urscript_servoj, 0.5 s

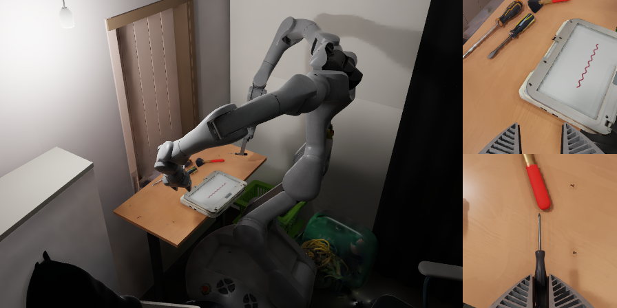R joints 18 -54 -151 -116 126 -14 -34, 394 -248 75, 18 3 -98, 20 -98 0, 12. L joints -30 69 153 -97 -52 0 -38, 470 248 186, 14 -53 -84, -97 -26 0, 42. Camera -235 1462 1308, 31 -77 -56, -93 -37 0
servoj([0.3154, -0.9501, -2.6319, -2.0332, 2.2013, -0.2441, -0.6021]) # right
rq_move(228) # right
servoj([-0.5152, 1.2097, 2.6755, -1.6849, -0.9078, 0.0057, -0.6558]) # left
rq_move(165) # left

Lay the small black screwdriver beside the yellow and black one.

servoj([0.2878, -0.8860, -2.5900, -1.9499, 2.1291, -0.2889, -0.5161]) # right
rq_move(255) # right
rq_move(162) # left
